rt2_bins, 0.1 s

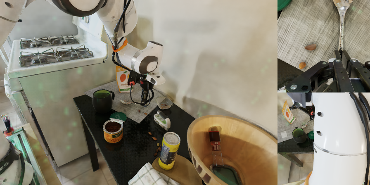R 621 45 25, -9 9 -99, 74 68 0, 10. Camera 124 -424 537, 59 60 -54, 73 -68 5

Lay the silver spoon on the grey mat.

0 128 128 128 128 128 128 255
